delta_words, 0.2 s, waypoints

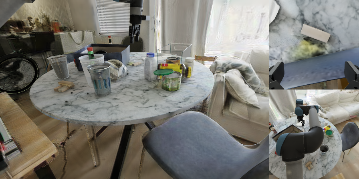R -8 115 924, -11 99 4, -36 0 -93, 85. Camera 273, -2 46 89, 100 5 0

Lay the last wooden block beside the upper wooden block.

R right 9 down 29 away 9 tipleft 1 close 1
